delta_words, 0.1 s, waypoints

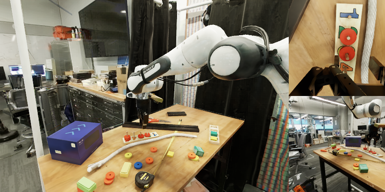R -20 382 769, -1 100 -2, 31 -1 -95, 51. Camera 470, -1 25 97, 100 3 0

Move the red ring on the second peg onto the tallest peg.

R right 16 down 6 away 7 tipaway 1 ccw 1 tipright 1 close 1
